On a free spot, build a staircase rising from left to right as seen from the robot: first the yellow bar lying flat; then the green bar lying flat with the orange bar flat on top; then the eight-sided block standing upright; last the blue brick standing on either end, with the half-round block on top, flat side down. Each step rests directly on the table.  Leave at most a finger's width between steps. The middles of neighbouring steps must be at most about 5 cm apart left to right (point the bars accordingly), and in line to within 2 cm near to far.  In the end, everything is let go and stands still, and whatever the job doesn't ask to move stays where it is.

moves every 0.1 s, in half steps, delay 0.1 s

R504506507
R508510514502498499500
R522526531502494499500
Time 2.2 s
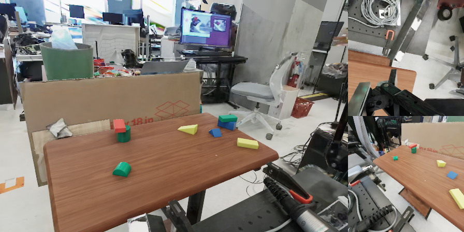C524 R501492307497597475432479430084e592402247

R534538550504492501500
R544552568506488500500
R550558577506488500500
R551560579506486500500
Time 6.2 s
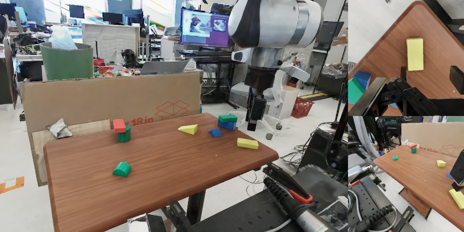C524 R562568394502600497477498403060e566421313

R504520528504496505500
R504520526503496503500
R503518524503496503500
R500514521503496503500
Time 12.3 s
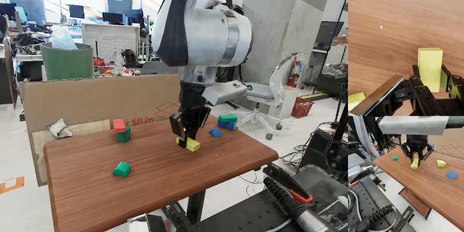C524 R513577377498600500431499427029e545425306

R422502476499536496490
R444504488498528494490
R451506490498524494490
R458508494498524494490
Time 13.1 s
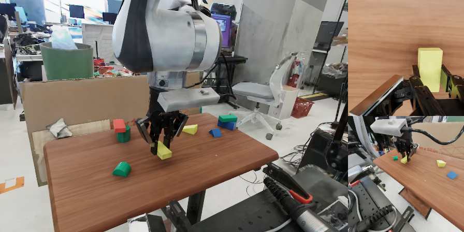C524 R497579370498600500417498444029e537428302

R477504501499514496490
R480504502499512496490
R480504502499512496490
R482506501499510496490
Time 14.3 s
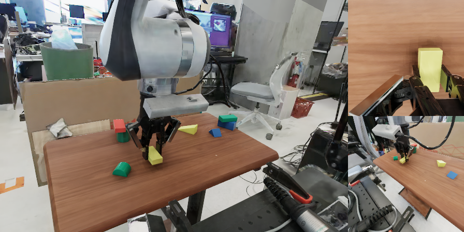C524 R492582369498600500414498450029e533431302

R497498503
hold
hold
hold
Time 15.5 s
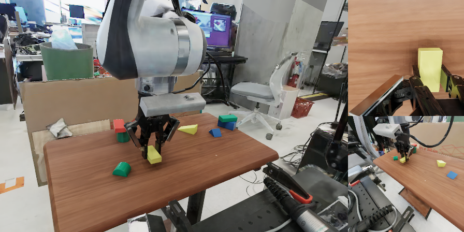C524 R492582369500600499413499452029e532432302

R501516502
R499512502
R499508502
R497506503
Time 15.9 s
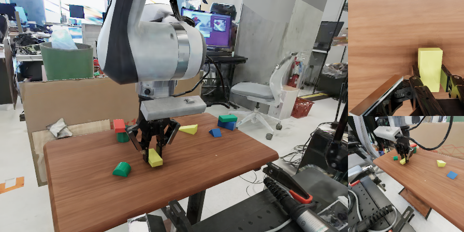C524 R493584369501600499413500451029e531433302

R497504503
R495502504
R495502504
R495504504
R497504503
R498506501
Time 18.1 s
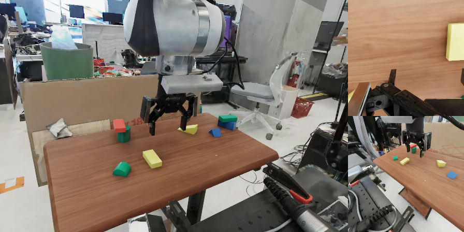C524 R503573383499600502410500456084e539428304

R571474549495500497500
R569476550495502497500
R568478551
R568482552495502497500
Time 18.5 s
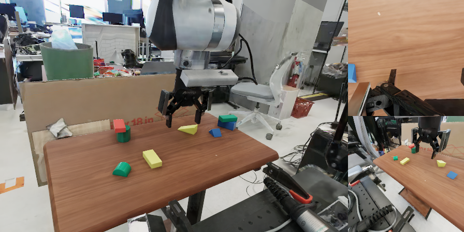C524 R514571392499600502409499458084e543428308

R569488554
R569492556495502497500
R568496559
R568498559495502497500
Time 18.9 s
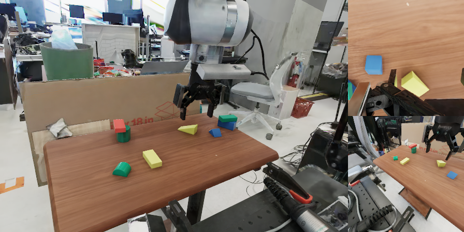C524 R524569400498600501408499461084e547429312

R566500559495502497500
R566500559495502497500
R564500560495502497500
R564502560497502497500
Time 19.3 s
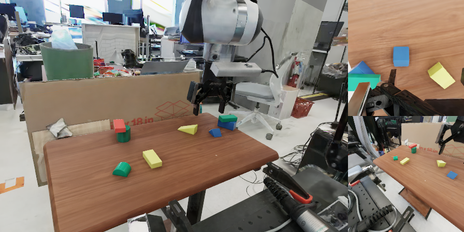C524 R534569410499600501407499463084e550432316

R562504561498502499500
R560504559496502499500
R542504542
R536506537496502499500
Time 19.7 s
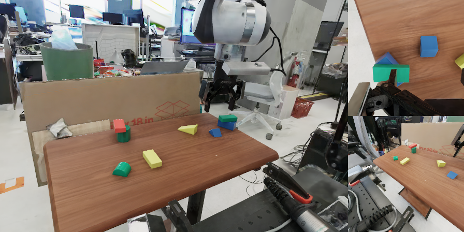C524 R544569419499600502406500466084e553435321

R528506531
R526506530
R522504523
R518504519
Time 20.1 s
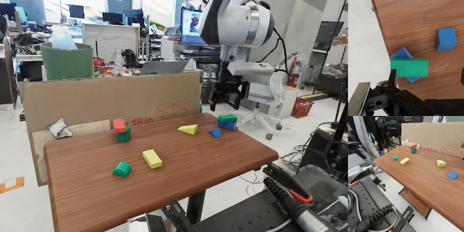C524 R549570424500600502405501467084e555439324

R515504516494500502500
R512506513
R510506512
R507506510
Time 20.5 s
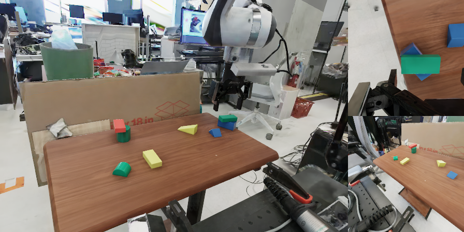C524 R553571427500600501405501468084e556441326

R504508507
R501508504
R498506501
R496502499
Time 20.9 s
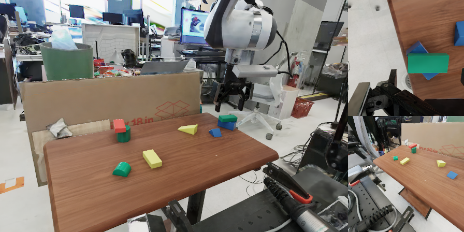C524 R555573428501600501405501468084e557443328

R495500497
R493498496
R493496496
R493496496
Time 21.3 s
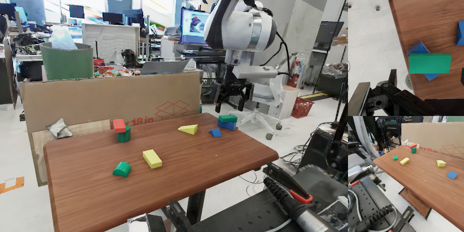C524 R555573428500600501405501468084e557443328

R495496497
hold
hold
hold
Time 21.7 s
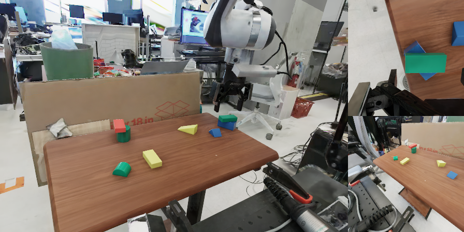C524 R554573428499600499405499467084e557443328

hold
hold
hold
hold
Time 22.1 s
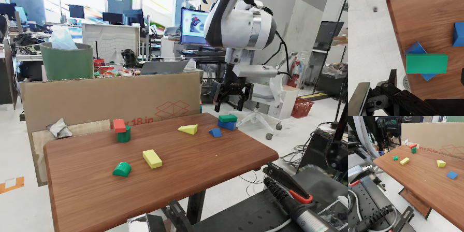C524 R554573428499600499405499467084e557444328

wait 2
R501508496
R502518493502502499500
R502526493
R502532493
R503528495
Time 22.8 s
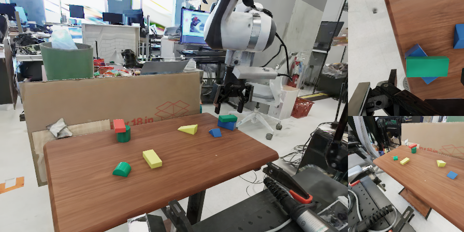C524 R554575427499600498405499468084e557444328

R501524498
R498518501
R498512501
R496508501
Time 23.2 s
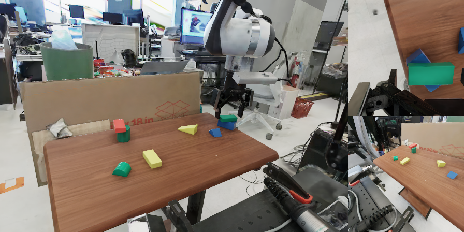C524 R555578426500600498405499468084e556446329

R494506502
R494504502
R494504502
R495502504
R495502504
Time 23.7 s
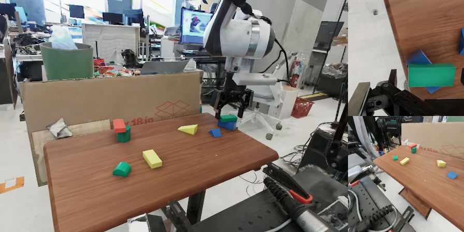C524 R555579427500600498405499468084e556447329

R496504499
R497504497
R498502494500500500460
R501500496500500500460
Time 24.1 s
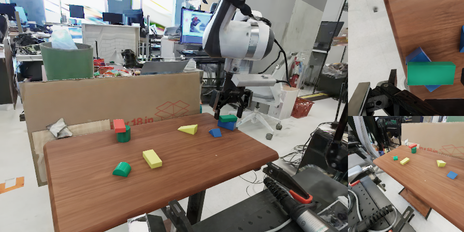C524 R554579427500600500405500468083e556447329

R501496498500500500460
R502496499500500500460
R499494498498500501460
R501494498498500501460
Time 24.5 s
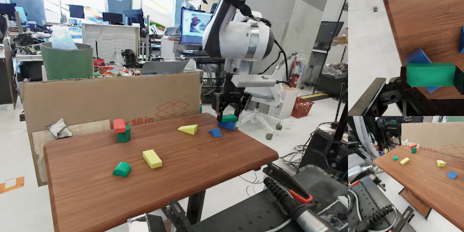C524 R555580427500600500405500468060e556447329

R501486498498500501460
R499476498498500501460
R487460485498510501490
R477446472498518501490
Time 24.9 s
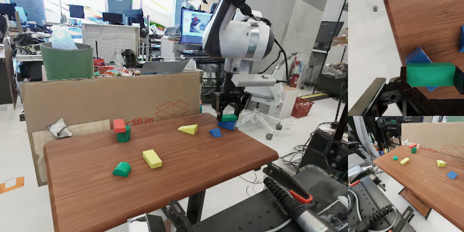C524 R554579427499600501405500468060e556446329

R460448451498532499490
R447452435496542499490
R439464424496548499490
R438474420498552499490
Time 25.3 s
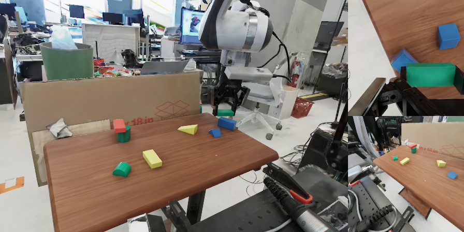C524 R548573423498600501402499480060e554441325

R443482421497554497490
R446488426499556496490
R447490430501556496490
R448492432501554498490
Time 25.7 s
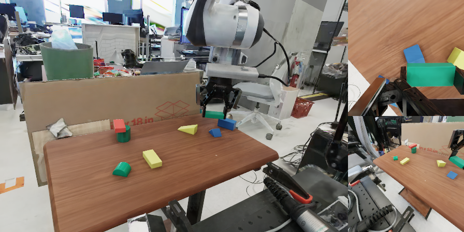C524 R537572412499600499400499505060e548436318

R446494433501554498490
R446494433501554498490
R447496435501556498490
R445496437501556498490
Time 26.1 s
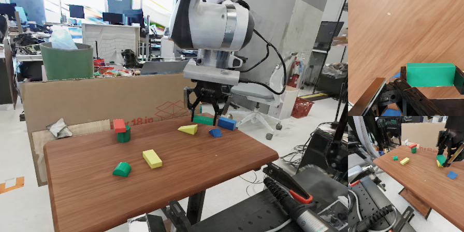C524 R528573402499600499404499529060e542433313

R445498437501556498490
R444500440502554499490
R444502440502554499490
R445502442502554499490
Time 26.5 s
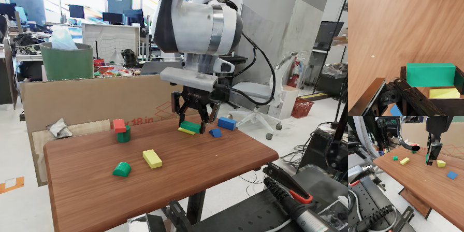C524 R518574392499600499414500552060e537431307

R445504442501554498490
R448506445501552498490
R464502463503540497490
R470504469503536497490
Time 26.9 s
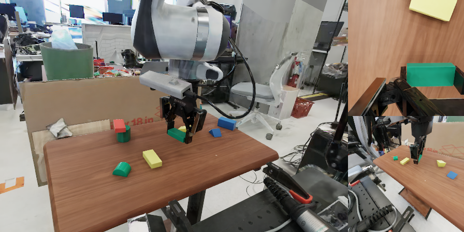C524 R509577382499600499429500570060e532431302

R474504477504532499490
R475506480502532499490
R481506485502526499490
R483508491501522498490
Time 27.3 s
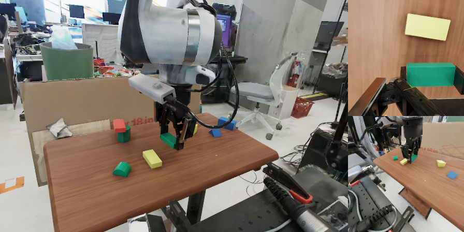C524 R504578377499600499439500579060e530431298

R486510494503520497490
R487510498503518497490
R487512498503516497490
R487512500503516497490
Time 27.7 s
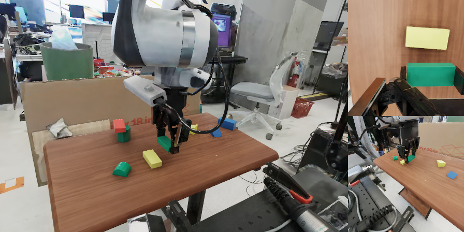C524 R502579374499600499445500584060e529431297

R490514501503514497490
R491516505503512497490
R494512506503510497490
R495508510502508499490
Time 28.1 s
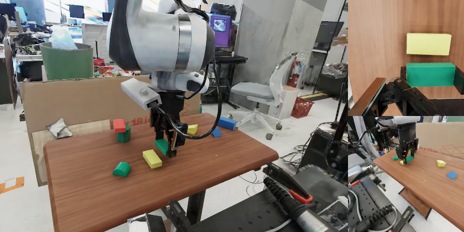C524 R501580373499600499448500586060e527432296

R495504510502506499490
R493502512502506499490
R493502512
R493502512
R493502512
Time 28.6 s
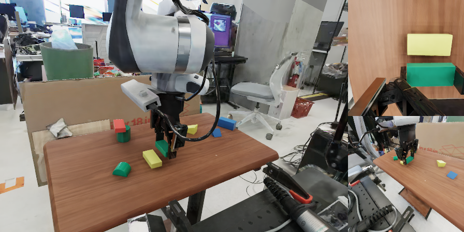C524 R501581373500600499450500586060e527433296

R495502510
R496502507
R499502504
hold
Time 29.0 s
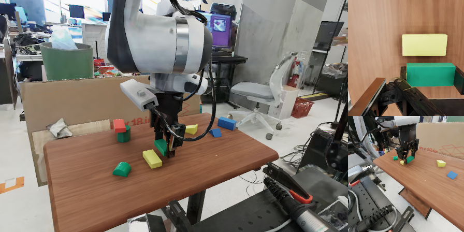C524 R500581374500600500451500587060e526433297

hold
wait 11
R503508495
R506516492
R506522492
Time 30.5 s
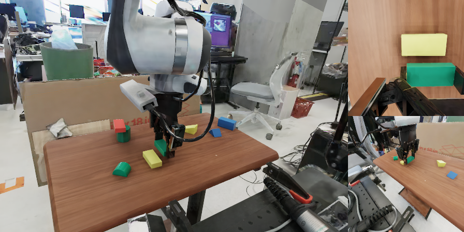C524 R500582374500600500451500587060e526434296

R508528491
R504526493
R503522495
R502516499
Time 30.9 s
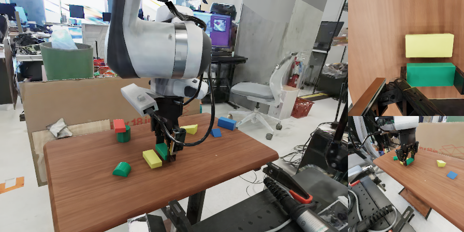C524 R501584373501600499452501588060e525435297

R501512502
R499510504
R499510504
R499510504
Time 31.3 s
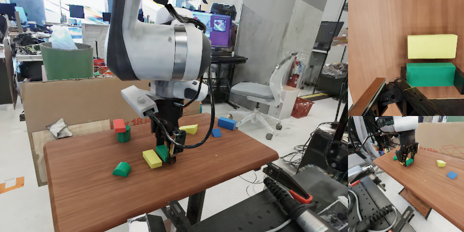C524 R501585372501600499453502588060e525436297

R499510504
R501508504
R502504501
R500502500500500500524
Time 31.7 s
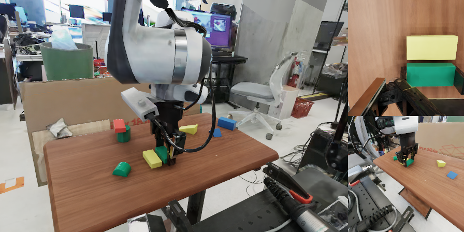C524 R501586373500600500451500587060e525436298

R500502500500500500524
R498500499500500500524
R500500500500500500518
R500492500500500500509
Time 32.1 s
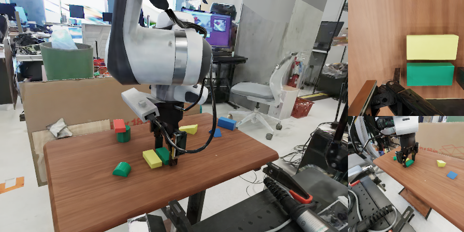C524 R501586373500600500451500587079e525436298

R500482500
R498458501
R494436502
R482418510500504500500
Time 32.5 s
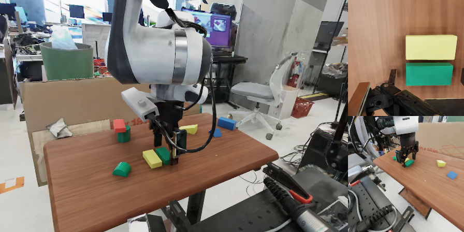C524 R501585374499600501451499587084e525436298

R470412511498506499500
R456418513497510497500
R446430521496512495500
R439444527496514493500
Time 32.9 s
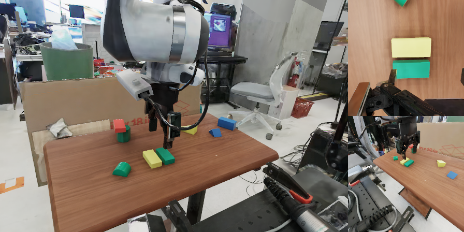C524 R496575377497600502453497588084e527432295

R439456533496514493500
R437466540498514492500
R439476546499516490500
R435488549498516488500
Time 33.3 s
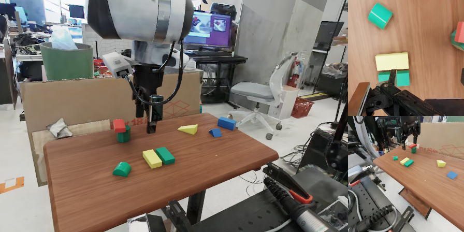C524 R485568381495600501457497590084e526432295

R437494548498516488500
R455500539500512487500
R461504537500512487500
R469506535498510488500
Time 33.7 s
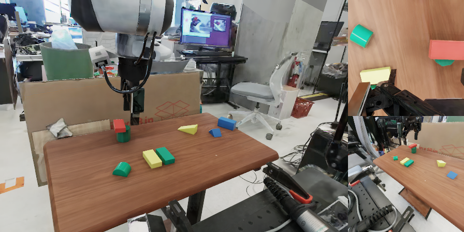C524 R475566386495600501462498593084e523438296

R470504532499510490500
R477502528499510490500
R482504522499508490500
R484506517499508490500
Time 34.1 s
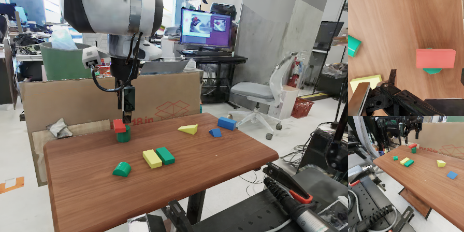C524 R470567390496600501465498594084e520442298

R486508515499508490500
R487508512499508490500
R489508512499506490500
R492510509497506490500
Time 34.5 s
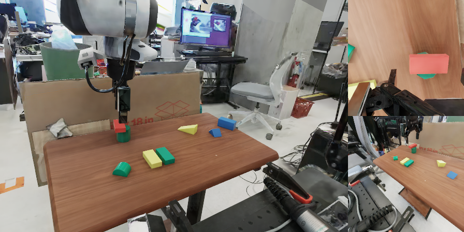C524 R468568392496600501467498594084e519446299

R495510506497506490500
R499508504498504492500
R501504502498504492500
R499500498498504492500
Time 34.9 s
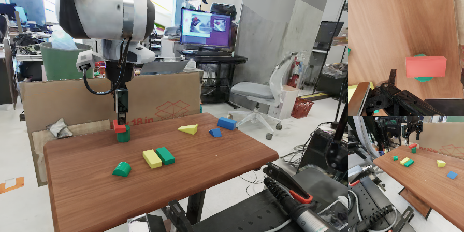C524 R467570393497600501468498595084e518448300

R499498498498504492500
R499498496498504492500
R499498496498504492500
R499498498500504494500
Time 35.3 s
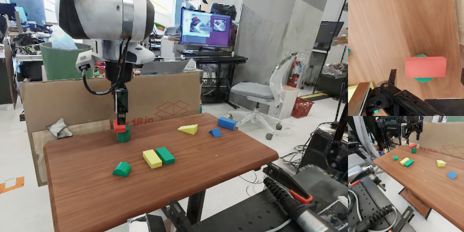C524 R467570393498600500468499595084e518448300

hold
hold
hold
hold
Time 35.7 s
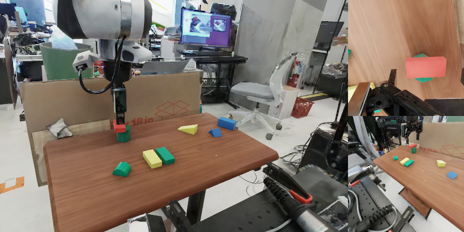C524 R466570393500600500470500595084e518449300

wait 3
R502508499500498500500
R500518500
R502526499500496500500
R500530500
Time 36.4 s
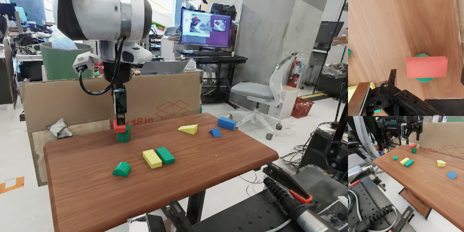C524 R467571393501600500470500595084e518450301

R498528501
R495524504
R494518506
R494512508502496506500
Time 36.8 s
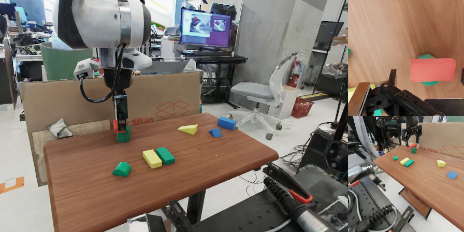C524 R468575392502600499469501595084e517451301

R492510509502498506500
R492508509502498506500
R492506509502498506500
R492506509502498506500
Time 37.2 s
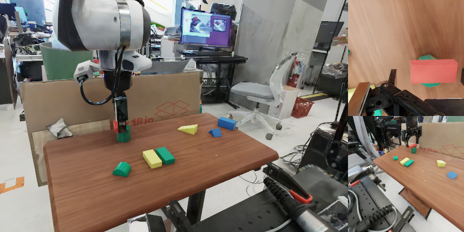C524 R468576392503600499469502595084e517452301

R492504509502498506500
R494504506502498506500
R495504506
R496502501
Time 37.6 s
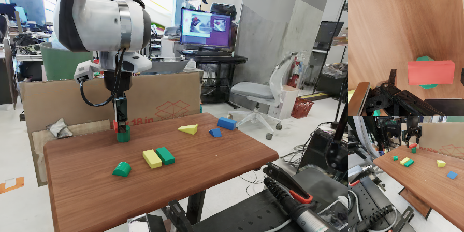C524 R467576393501600500469500595084e517452302

R498500499499498502460
R497500497499498502460
R499500498500500500460
R499498498500500500460
